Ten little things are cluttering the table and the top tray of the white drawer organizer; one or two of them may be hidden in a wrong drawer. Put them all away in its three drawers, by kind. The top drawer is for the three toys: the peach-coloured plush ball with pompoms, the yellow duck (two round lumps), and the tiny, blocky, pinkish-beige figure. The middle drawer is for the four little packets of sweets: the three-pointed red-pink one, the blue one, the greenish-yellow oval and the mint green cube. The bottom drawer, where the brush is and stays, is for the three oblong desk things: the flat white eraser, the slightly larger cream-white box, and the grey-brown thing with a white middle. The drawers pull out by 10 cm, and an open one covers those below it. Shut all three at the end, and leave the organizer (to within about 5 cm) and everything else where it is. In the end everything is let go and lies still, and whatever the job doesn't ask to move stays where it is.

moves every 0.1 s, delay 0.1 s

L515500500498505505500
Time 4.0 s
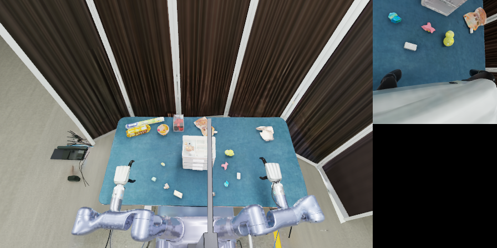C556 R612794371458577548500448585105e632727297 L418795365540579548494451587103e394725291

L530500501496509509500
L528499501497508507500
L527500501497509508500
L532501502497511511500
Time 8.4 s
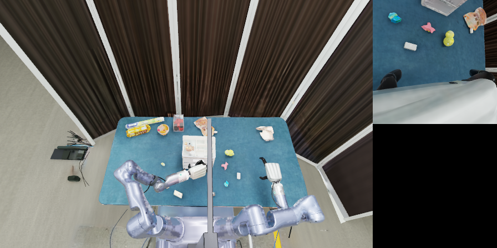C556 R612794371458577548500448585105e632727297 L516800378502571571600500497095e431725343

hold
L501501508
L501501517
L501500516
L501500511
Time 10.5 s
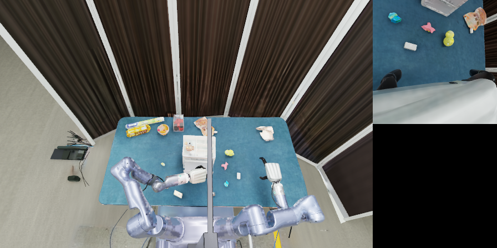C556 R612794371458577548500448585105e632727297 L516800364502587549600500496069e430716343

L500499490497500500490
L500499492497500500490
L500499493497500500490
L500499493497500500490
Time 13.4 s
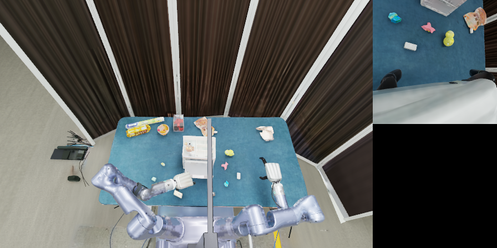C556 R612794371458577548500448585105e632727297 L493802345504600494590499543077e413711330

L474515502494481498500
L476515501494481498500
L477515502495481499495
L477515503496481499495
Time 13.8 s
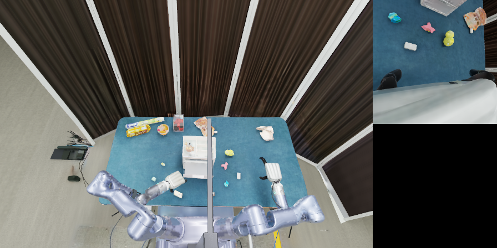C556 R612794371458577548500448585105e632727297 L483808346509599488575501566072e407717324

L479515504497480499495
L479515505497480500500
L481515504497480501500
L482515505498480502500
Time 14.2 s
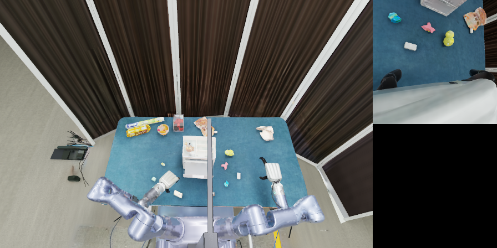C556 R612794371458577548500448585105e632727297 L475813348512599487556504582067e406726321

L485514504498480501495
L485514505498480501495
L485515506498480502500
L486516505498481503500
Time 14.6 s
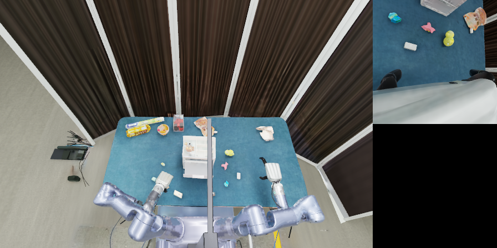C556 R612794371458577548500448585105e632727297 L469819351513599489530507595062e408738319

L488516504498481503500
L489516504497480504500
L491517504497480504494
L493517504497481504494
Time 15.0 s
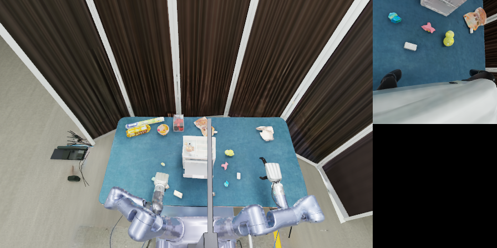C556 R612794371458577548500448585105e632727297 L463826353510599489502511599060e415751318

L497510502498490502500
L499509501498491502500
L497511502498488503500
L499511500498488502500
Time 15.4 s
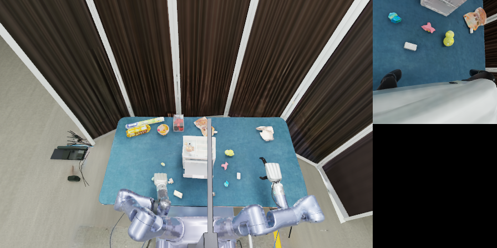C556 R612794371458577548500448585105e632727297 L461831355508599487480514597056e423759318

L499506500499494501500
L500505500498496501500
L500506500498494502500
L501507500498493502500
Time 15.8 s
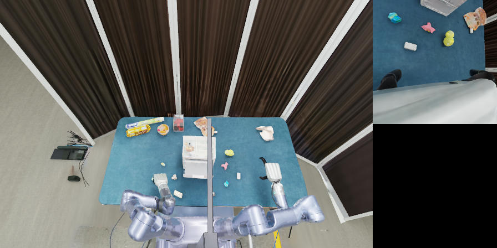C556 R612794371458577548500448585105e632727297 L460833355507599486472515595056e427763318

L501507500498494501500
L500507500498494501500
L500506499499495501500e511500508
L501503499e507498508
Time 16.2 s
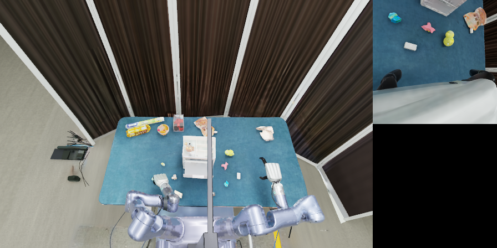C556 R612794371458577548500448585105e632727297 L460836355507599485463517591056e431765318

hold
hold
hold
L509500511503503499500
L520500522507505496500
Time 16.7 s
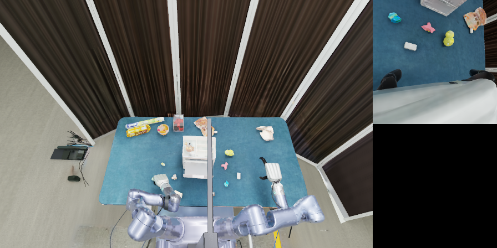C556 R612794371458577548500448585105e632727297 L461837357507599486463516592056e433764320

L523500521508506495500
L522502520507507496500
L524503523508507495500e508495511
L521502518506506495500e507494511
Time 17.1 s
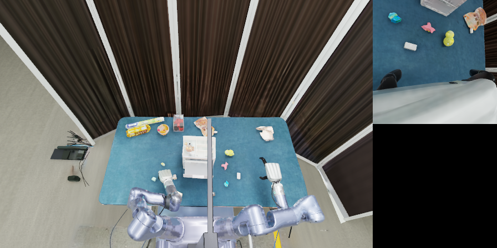C556 R612794371458577548500448585105e632727297 L469837365513599496471508595056e435764322

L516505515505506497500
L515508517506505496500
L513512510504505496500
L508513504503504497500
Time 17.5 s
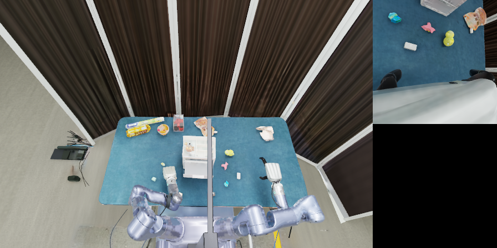C556 R612794371458577548500448585105e632727297 L476839372518598503478501598056e437763324

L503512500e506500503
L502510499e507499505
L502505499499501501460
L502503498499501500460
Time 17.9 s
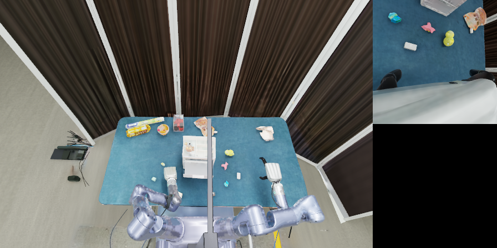C556 R612794371458577548500448585105e632727297 L477844373520598504481500598026e439763325

L502501499500500500477
L501500500500500500484
L502500499500500500484
L502500499500500500484
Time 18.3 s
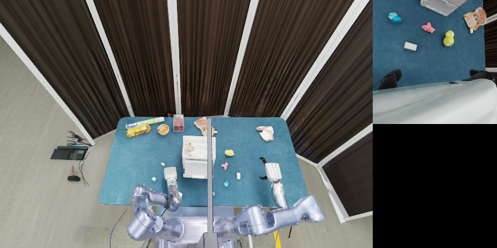C556 R612794371458577548500448585105e632727297 L477844373520598504481500598021e439763325

L501492500
L500483500
L499474501
L499469501
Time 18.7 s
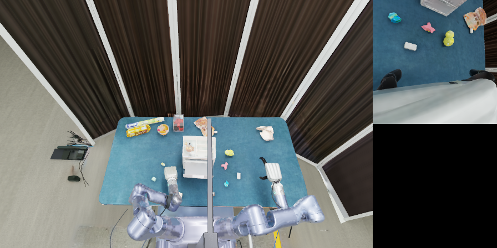C556 R612794371458577548500448585105e632727297 L478839372520598504481500598021e438762326

L498480502
L498494502e499494505
Le501496504
hold
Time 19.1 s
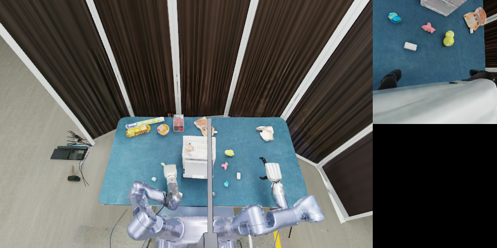C556 R612794371458577548500448585105e632727297 L478833373520598504481500598021e436759328

hold
hold
L500488500503508499490
L500475500505515498490
L498471501506517498490
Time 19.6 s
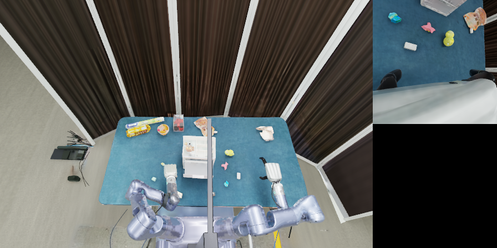C556 R612794371458577548500448585105e632727297 L478829373521598505489497599021e434756330

L500472501505518498490
L501472500504518498490
L501471500504518498490
L502471500504519498490
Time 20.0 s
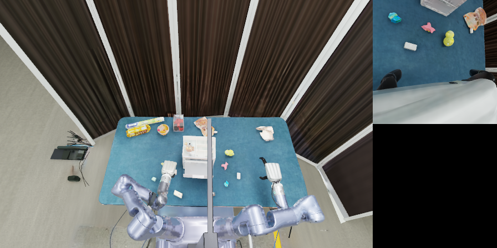C556 R612794371458577548500448585105e632727297 L479815373527596506518489598021e421739331

L503471500503519499490
L505472500502519499490
L507471500502519499490
L508472500502519500490
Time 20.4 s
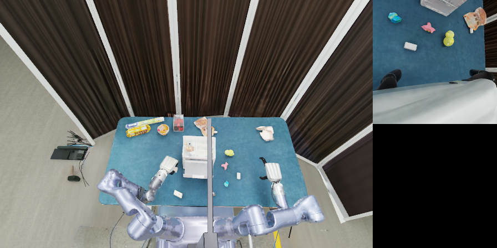C556 R612794371458577548500448585105e632727297 L481803373531595501543485589021e413720330

L510472500501520500490
L513474500501520501490
L515475501501520502490
L520478499500520502490
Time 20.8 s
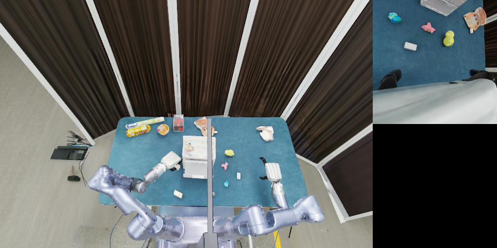C556 R612794371458577548500448585105e632727297 L485793373532595494563484576021e412706328

L521481500502520503490
R494508511496499497495 L525488498502519504490
R488516522493498495495 L527493498501519504490
R489510518495498497500 L518497498500512502490
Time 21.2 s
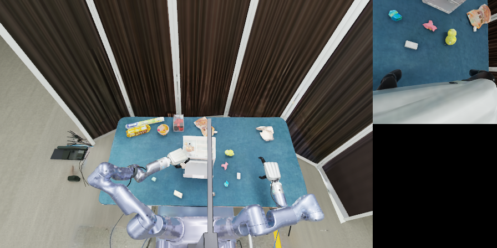C556 R611797374460580544498451587103e631726299 L495786372527595485581486557020e416698329

R490511517495499496500 L517503498502513504490
R488517523492498494500 L524506495500516504490
R488511518495498497495 L518503496502512503490
R489511518495498496491 L516507496502512503490
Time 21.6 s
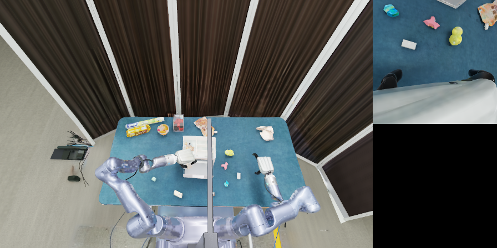C556 R606802382465586536493459591101e629725307 L503787371520596482591489540020e423697335

R488517522493498494494 L521512495501515504490
R488510518496498497500 L517508495501512503490
R489512517495498496500 L514511494501512504490
R488518523493497493500 L516517495502515505490
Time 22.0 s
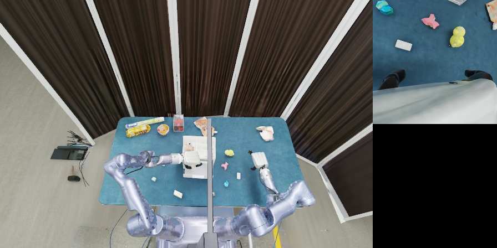C556 R602809390472592527487468594093e626725314 L510791370510597480597494523020e432698340

R488510518495497496500 L515512493501512503490
R488511517495497496491 L510515494501511503490
R488517523493497493491 L510522496502513505490
R488511517496497495500 L509517494501509503490
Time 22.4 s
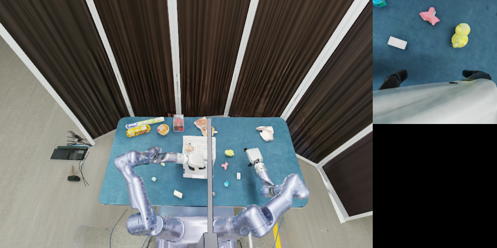C556 R598814397478596519481477595085e622725321 L514797369503598481600499507020e440701344

R487511517496497495496 L505517496500503501490
R488518522494497493495 L501523500
R487511517496497496500 L499518499
R487512516495497495500 L500513499
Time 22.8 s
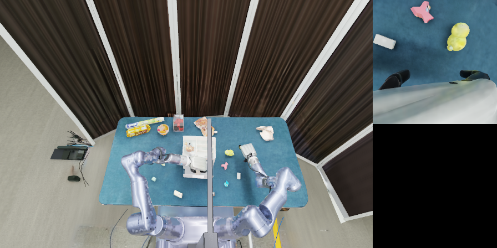C556 R594819405486598512475485596079e615726329 L516805368499598481600501501020e445706347

R487517523494496492500 L500514500
R486512517496496495500 L500511498
R487513515495496495493 L500504499500500500524
R489517519494496493493 L501500500500500500524
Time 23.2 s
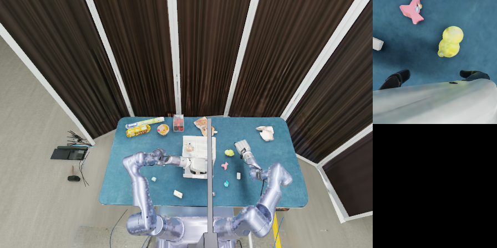C556 R590826413495600503469496595075e608728336 L516809367499598482600501501021e445710347

R487511516497497495500 L501500500500500500514
R493506504498498498500 L500492500500500500505
R499502499 L500484500
L501487501
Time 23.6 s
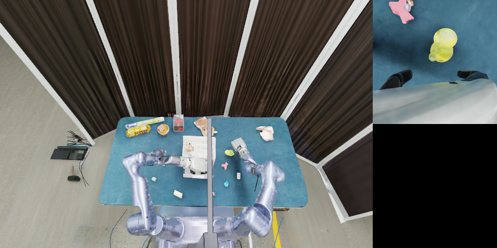C556 R586828417499600500466500594072e603730339 L516807367499598481600501501034e445709347

L501490500
L500489500
L500489501
L500491500
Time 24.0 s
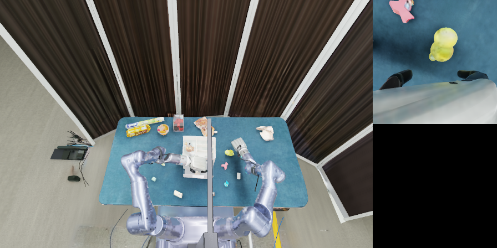C556 R586828417500600500466500594072e603730339 L516802367499598482600501501034e445704346

L500493500
L500493500
L500493499
L500492500
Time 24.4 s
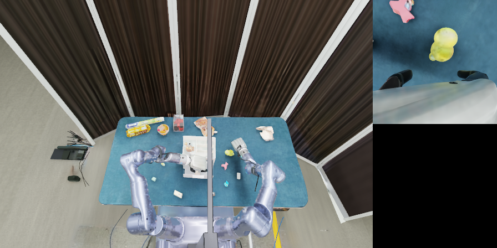C556 R586828417500600500466500594072e603730339 L516799367499598482600501501034e445702346

L500495500
L501498500
hold
hold
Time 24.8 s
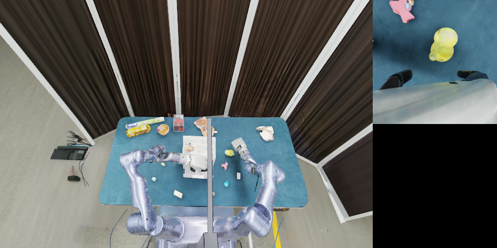C556 R586828417500600500466500594072e602730339 L516798367499598482600501501034e445699345

R487508500502501495500 L496488503501495499507
R474515500504501490500 L492476507503491499507
R472515498502501495500 L492479509503492500505
R486511499501501497500 L487483512502491500510
R496510501502501496500 L480482516503489500510
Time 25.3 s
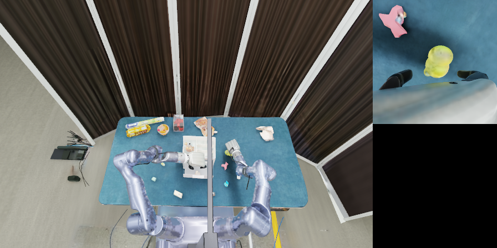C556 R579833417510599504466500594072e594734342 L513790370502599485599500511039e440693342

R494513499502500496500 L476479520504487500507
R496509499 L486487512502492499500
R498508499501500498500 L485489513502492500510
R500509501501501496500 L478487518504490500510
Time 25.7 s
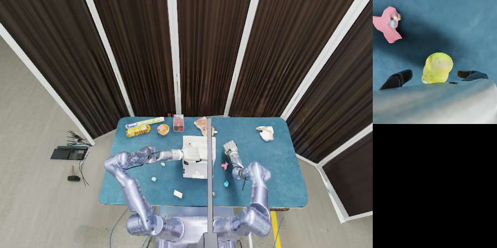C556 R577836417516599506466499594072e590739343 L506784376504599489597499525046e434688337

R499512498501501496500 L473485523504488500506
R498507499 L483492513502492500500
R500503499500500500460 L484492513502492501510
R502501500500500500460 L479490517503489501510
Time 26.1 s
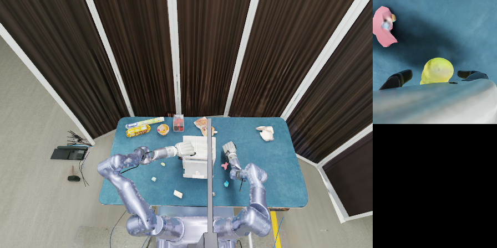C556 R577839417520598508466499594057e587742342 L497779383505600495593498537052e429685332

R502501499500500500460 L473488523504487501507
R502501499500501500463 L483493512501492499500
R501501499500501500463 L483494514502492500508
R500501500500500500463 L478492519503490501507
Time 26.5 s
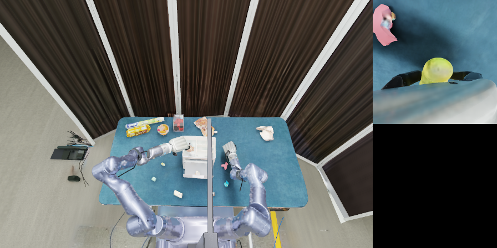C556 R577839417520598508466499594041e588743342 L488775390504600501586496551060e425683328

L475491520503488501505
L483494514502492501500e493500494
L494498504500496499500
L498500501
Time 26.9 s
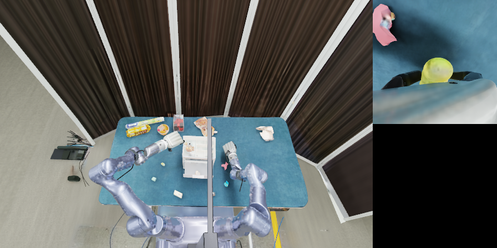C556 R577839418520598508466499594041e588743342 L482773396502600504580496560062e423682326

hold
hold
R500492499
R500484499
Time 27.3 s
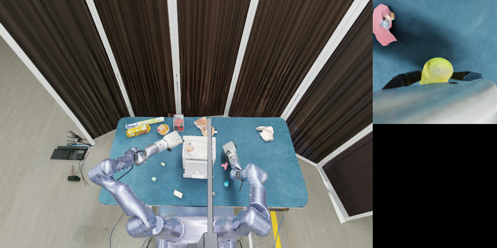C556 R577839417520598507466500594041e588742342 L481773396503600504580495560062e423683326

R501484504
R501485506
R500487502
R500486503
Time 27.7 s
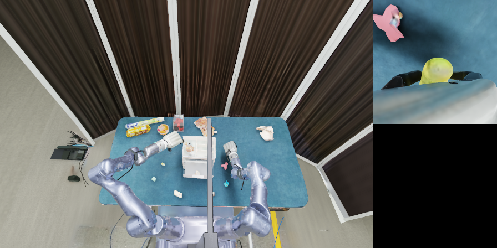C556 R577835416520598507466500594041e589737343 L481773396503600504580495560062e423683326

R501487504
R500489503
R499490503
R499490503
